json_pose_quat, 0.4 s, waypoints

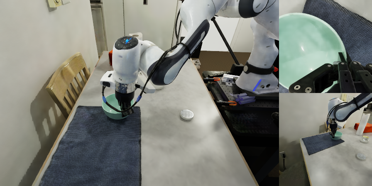R 703 284 64, 8 -14 -99, -47 87 -16, 4. Camera 633 808 568, 1 -80 -60, -100 -2 1
{"arm": {"position": [0.703, 0.284, 0.064], "rotation": [0.019, -0.245, 0.966, -0.080], "gripper": 0.004}}

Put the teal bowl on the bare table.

{"arm": {"position": [0.660, 0.226, 0.121], "rotation": [0.014, -0.190, 0.978, -0.081], "gripper": 0.000}}
